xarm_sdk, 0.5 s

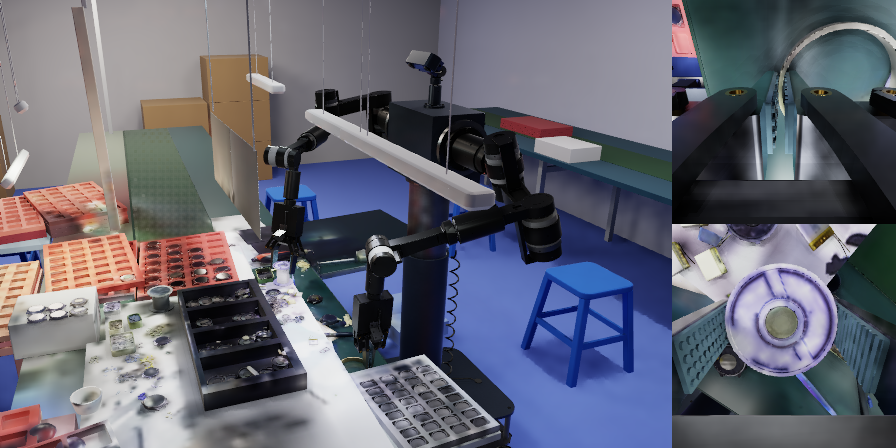R 517 18 124, 18 13 -98, 61 -79 0, 63. L 403 444 19, 0 -12 -99, 100 0 0, 4. Camera 942 1677 896, -32 -88 -34, -94 34 0
right.set_servo_cartesian([516.8, 17.7, 123.7, 179.9, -12.8, 37.8])
right.set_gripper_position(630)
left.set_servo_cartesian([402.9, 443.9, 19.3, 180.0, 7.2, 90.0])
left.set_gripper_position(40)

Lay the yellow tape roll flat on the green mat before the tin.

right.set_servo_cartesian([516.8, 12.4, 145.0, 179.8, -12.8, 37.7])
right.set_gripper_position(559)
left.set_servo_cartesian([397.7, 432.8, 39.8, 179.9, 7.2, 90.7])
left.set_gripper_position(0)
